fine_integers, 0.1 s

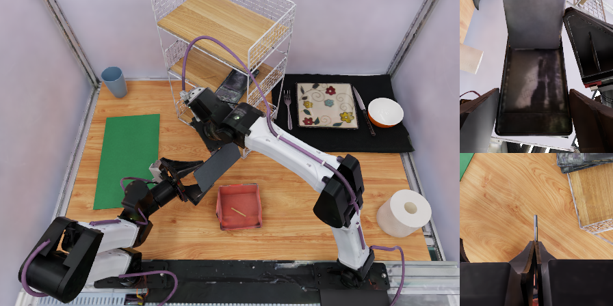R 325 82 208, 50 37 -78, 61 -79 2, 2. L 234 98 186, 65 -76 -2, 35 28 89, 75. Camera -162 5 971, 51 2 -86, 1 -100 -2
32504,8228,20772,-26392,-9099,-9306,151,23387,9788,18613,13260,8874,1918,7479

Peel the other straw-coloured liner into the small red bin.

33436,9020,23178,-25359,-10056,-9576,0,23565,9804,18447,13255,9003,1970,3444
